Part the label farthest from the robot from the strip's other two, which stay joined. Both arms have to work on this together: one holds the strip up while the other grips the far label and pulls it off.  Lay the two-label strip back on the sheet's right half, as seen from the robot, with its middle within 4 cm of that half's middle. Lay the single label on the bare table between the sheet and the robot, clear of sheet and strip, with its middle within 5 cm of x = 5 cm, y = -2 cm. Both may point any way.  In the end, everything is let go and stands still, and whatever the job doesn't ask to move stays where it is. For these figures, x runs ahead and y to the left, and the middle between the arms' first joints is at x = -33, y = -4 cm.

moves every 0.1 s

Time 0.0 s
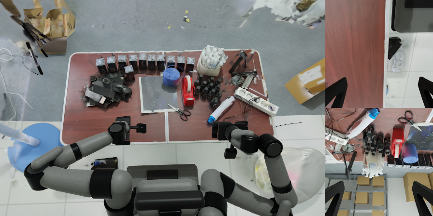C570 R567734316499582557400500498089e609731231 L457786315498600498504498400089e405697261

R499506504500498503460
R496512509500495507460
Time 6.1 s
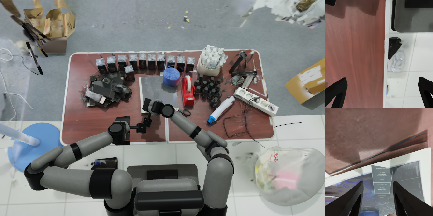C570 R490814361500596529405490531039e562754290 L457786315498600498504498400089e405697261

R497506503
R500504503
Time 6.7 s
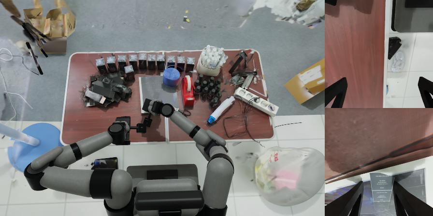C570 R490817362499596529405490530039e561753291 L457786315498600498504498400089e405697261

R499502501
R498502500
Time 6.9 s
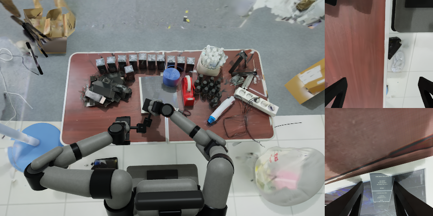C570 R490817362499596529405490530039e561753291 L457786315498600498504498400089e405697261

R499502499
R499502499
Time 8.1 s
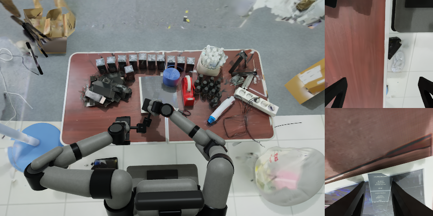C570 R489817362499596529405490530032e560753291 L457786315498600498504498400089e405697261

R501500500500500499495
R501500500500500500495
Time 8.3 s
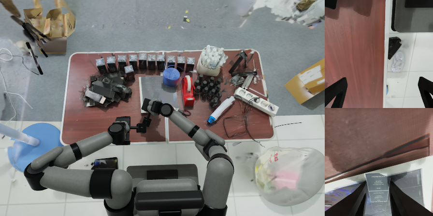C570 R489817362499596529405489530028e560753291 L457786315498600498504498400089e405697261

R500499500500500500495
R499499500500500500495
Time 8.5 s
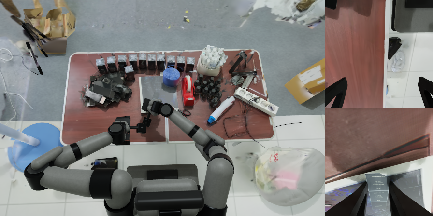C570 R489817362499596529405489530027e560753291 L457786315498600498504498400089e405697261

R499499500500500500495
R499499500500500501495
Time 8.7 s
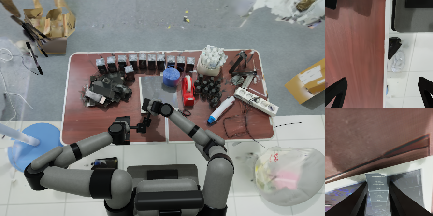C570 R489817362499596529405489530027e560753291 L457786315498600498504498400089e405697261

R500499500500500501508
hold
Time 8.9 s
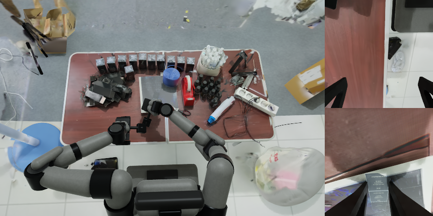C570 R489817362499596529405489530027e560753291 L457786315498600498504498400089e405697261

hold
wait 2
R501489499500498500490
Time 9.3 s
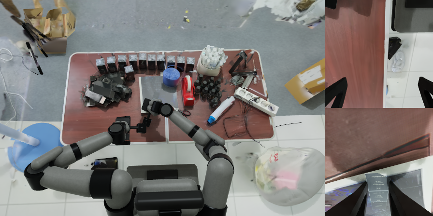C570 R489817362498596529405489530027e560753291 L457786315498600498504498400089e405697261

R502478498500495499490
R505471496501490499490
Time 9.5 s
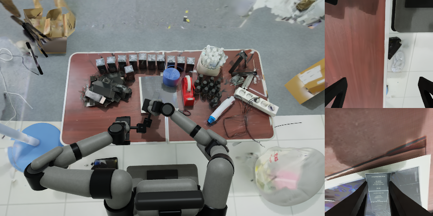C570 R489813360497596528404490525027e563752292 L457786315498600498504498400089e405697261

R507468497503487499490
R512480495503484499490 Le504491502
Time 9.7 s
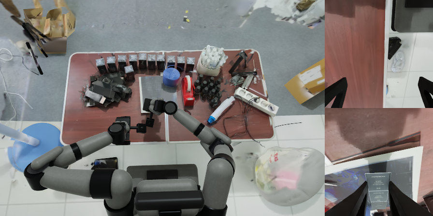C570 R491807360495595530402490515027e567749292 L457786315498600497504497400089e405696261

R514490494503482499490 Le505489503
R513495492503481499490 L506498511501503497460
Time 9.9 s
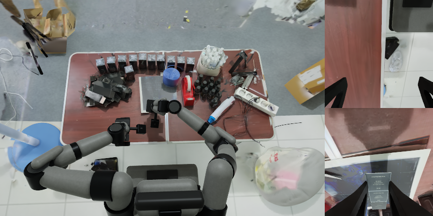C570 R494806358492595531400490503027e571746292 L457786315499600497503497400083e406695262

R512496491503481499490 L513498518500507494460
R510495491503481499490 L515501522498509492474
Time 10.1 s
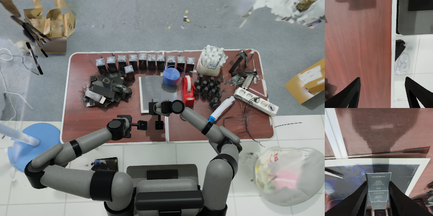C570 R496806356488594530401490489027e574744292 L459785320503600499498499400051e406695263

R513496494503481499490 L518504522496510491494
R512496494503482499490 L521503526496511489500
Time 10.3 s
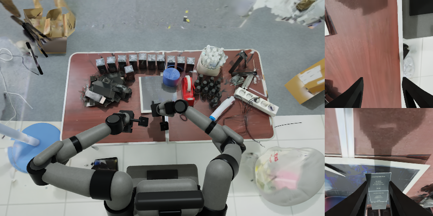C570 R499805355484594530403491476027e577741292 L462785326510600498490499401048e407697266

R511496493503483498490e510495497 L524503525495512488500
R507496495502488499490e506499497 L517503516496508492500
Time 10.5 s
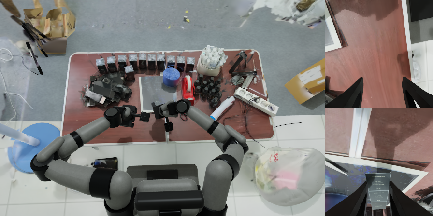C570 R501805353482594530406493465027e579740292 L466785332516599496482498402049e408700269

R506496496502488500490 L518503516496508492500
R508498494502486500490 L522502521496510490500
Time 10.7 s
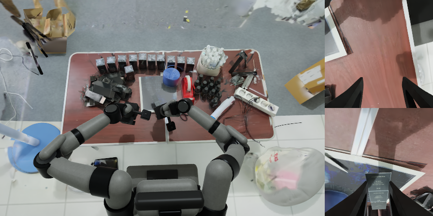C570 R502804352479593529410493458027e580740291 L469785336521598493476498403049e409702272

R508498495502488499490 L518501520497508491500
R507497495502488499490 L519502517496509491500
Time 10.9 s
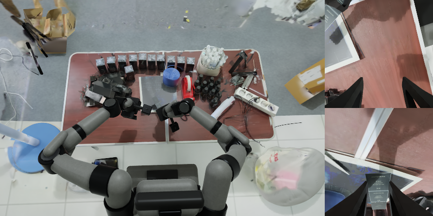C570 R504804351477593528413494450027e581739291 L471785341526596491470499405049e410706275

R507495494503485499490 L522502521495511489500
R507496495502488499490 L519500519497508491500
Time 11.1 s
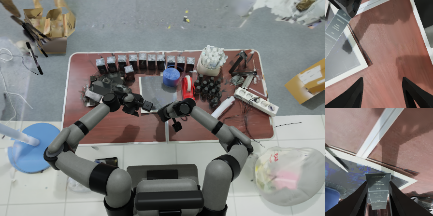C570 R505804350475593528418495442027e583738290 L474785346531594487464500407049e412710279

R508498495502488499490 L521500517497508491500
R508497494502485499490 L524501521496511490500
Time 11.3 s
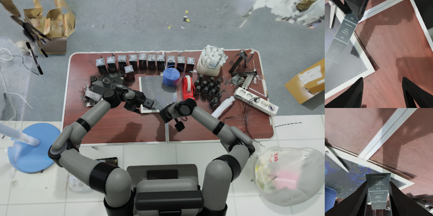C570 R507804349472592526424496435027e584737290 L477785350536592484458500409049e415713282

R507497494502488499490 L521501520497508491500
R507497495502490499490 L525504516497509491500
